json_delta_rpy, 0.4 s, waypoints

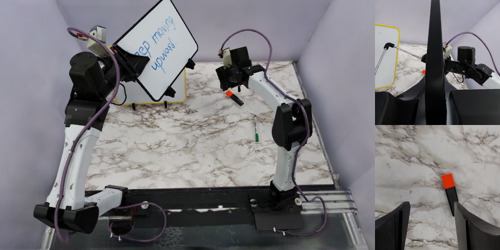R 508 -150 146, 65 20 -74, 41 -91 11, 57. L 338 173 463, 88 -47 -2, -36 -71 61, 13. Camera -175 50 956, 50 -1 -87, -2 -100 0

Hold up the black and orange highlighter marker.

{"right": {"position": {"x": 4.9, "y": -72.1, "z": -51.7}, "rotation": {"roll": -4.3, "pitch": 16.6, "yaw": 11.9}, "grip": 0.65}, "left": {"grip": 0.00}}
